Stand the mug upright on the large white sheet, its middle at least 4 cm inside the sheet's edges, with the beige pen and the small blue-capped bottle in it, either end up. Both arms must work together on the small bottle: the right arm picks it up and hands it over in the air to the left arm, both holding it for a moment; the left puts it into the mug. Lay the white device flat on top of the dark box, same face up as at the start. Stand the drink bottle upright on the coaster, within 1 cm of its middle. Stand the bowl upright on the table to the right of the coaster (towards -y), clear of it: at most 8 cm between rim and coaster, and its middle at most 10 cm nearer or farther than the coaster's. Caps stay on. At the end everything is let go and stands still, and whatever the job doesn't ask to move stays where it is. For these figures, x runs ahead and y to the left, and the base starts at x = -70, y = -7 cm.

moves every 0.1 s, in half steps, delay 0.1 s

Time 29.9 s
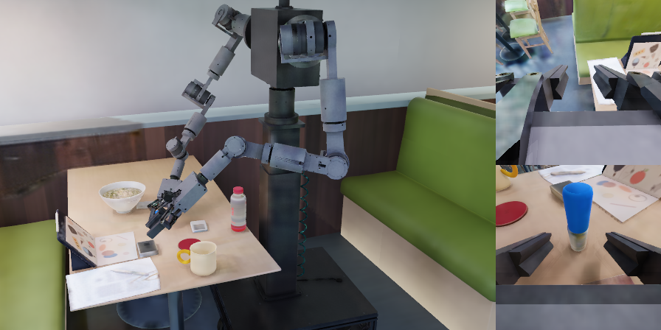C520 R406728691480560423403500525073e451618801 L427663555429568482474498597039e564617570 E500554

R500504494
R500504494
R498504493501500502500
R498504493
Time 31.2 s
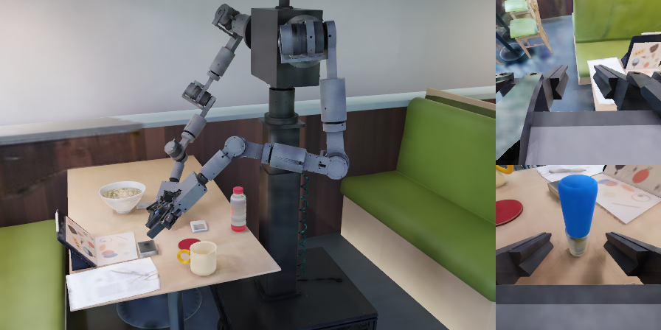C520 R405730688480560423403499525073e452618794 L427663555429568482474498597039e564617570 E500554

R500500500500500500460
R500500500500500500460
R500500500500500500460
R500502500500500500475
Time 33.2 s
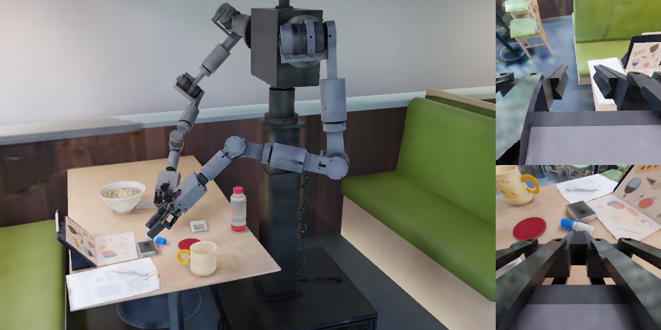C520 R409716684490560421401500513000e437611806 L427663555429568482474498596039e564617570 E500554

hold
R499500502500500500540
R499500502500500500540
R500502500500500500536
R500502500500500500516
hold
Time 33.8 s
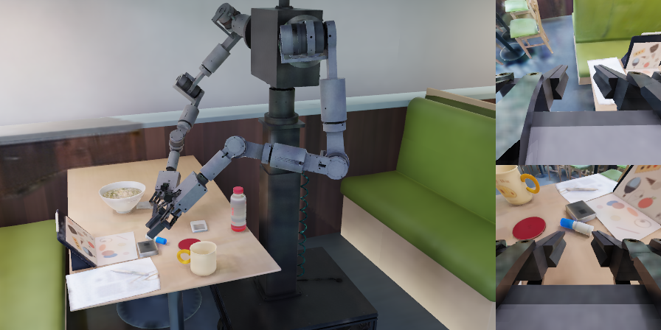C520 R409716684490560421401500513040e437611806 L427663555429568482474498596039e564617570 E500554

hold
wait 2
R500482500
R500464500
R502434501
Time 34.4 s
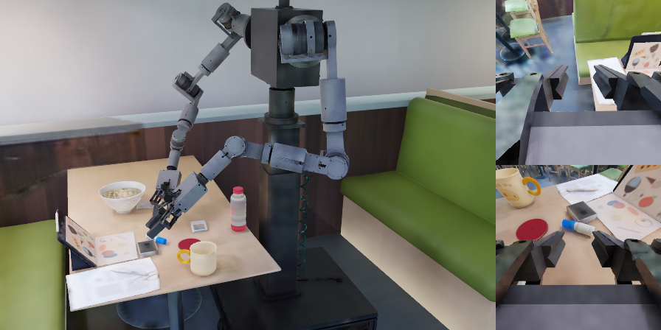C520 R410715684490560421401502514042e436610807 L427663555429568482474498596039e564617570 E500554

R498412501
R488434507503500505500e567526542
R487476515504500507500e540514522
R494498507
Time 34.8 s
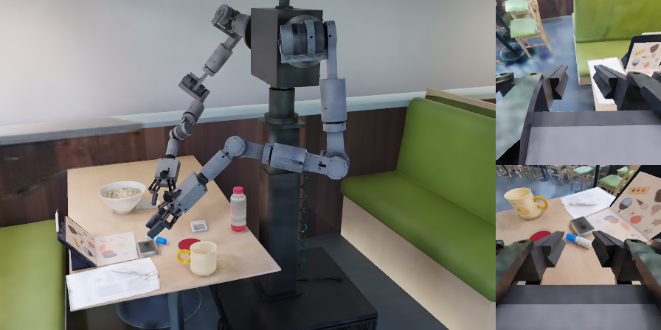C520 R409701683490560420401500512042e443613815 L427663555429568482474498596039e564617570 E500554

hold
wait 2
B501506505
B501511510
B501516514
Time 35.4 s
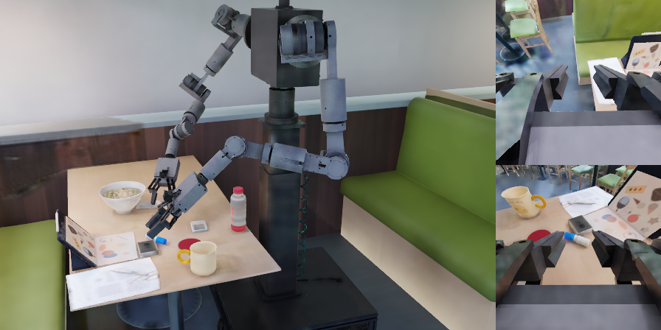C520 R409701684490560421401500513042e444613815 L427663555429568482474498596039e565617569 E500554

B501519517
B501520519
B501520520
B501520520
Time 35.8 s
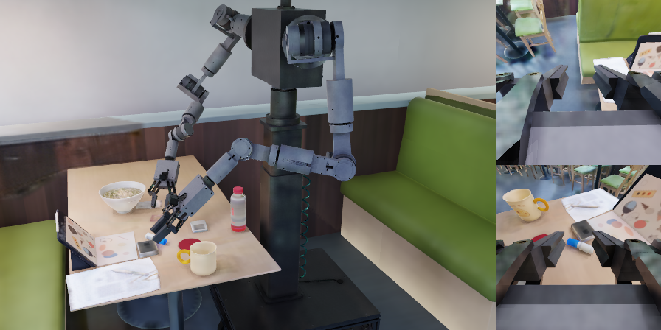C520 R411701677492560420401500510042e443613809 L432663548430568480471498596039e569617566 E500554

B501519520
B501519520
B501519520
B501519520
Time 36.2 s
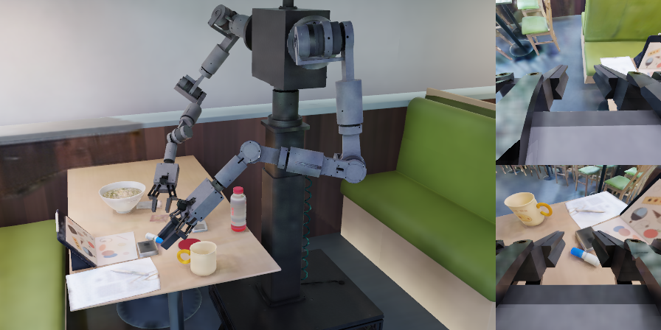C520 R413701666495560420400500506042e440613800 L440663539430568477467498595039e576617562 E500554

B501520520
B500520520
B500520520
B500520520
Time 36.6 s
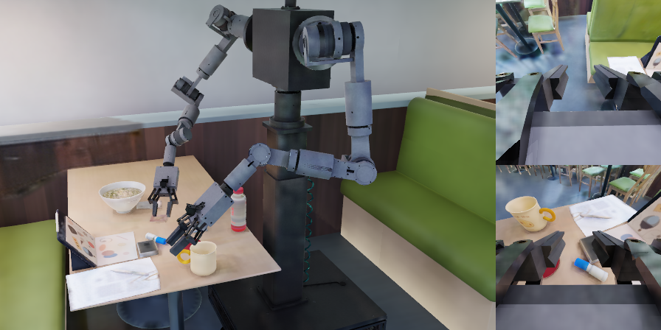C520 R416701657498560420400500502042e438613791 L448663530431568475464498593039e582617559 E500554

B500519520
B499519520
B499519520
B499520520
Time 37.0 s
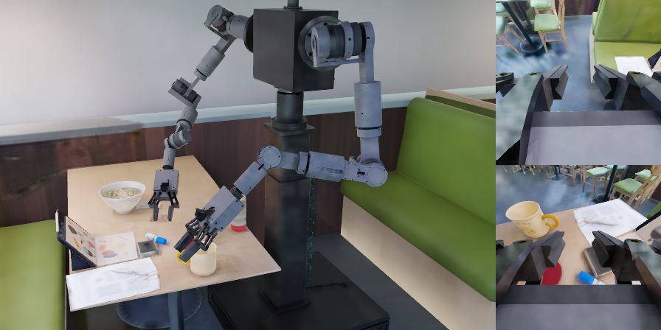C520 R419701649500560420400500499042e436613784 L454663523432568473461498592039e588617556 E500554

B499520520
B499520520
B498520520
B498520520
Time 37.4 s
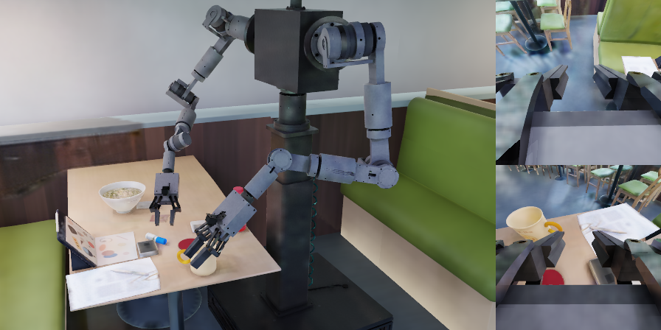C520 R422701639503560420400500495042e434613775 L462663515433568470458498591039e594617553 E500554

B498520520
B498520520
B499515515
B499510510
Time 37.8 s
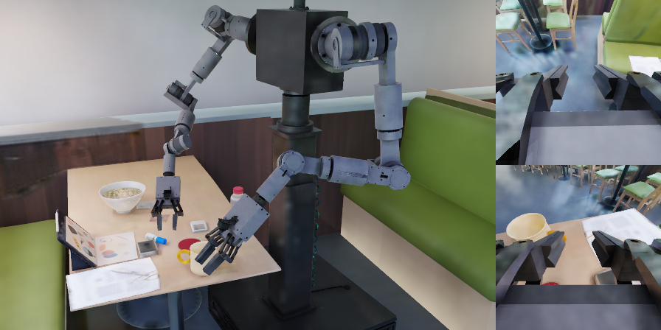C520 R426701630506560420400500492042e433613766 L471663508434568468454498589039e601617550 E500554

B499505506
hold
hold
hold
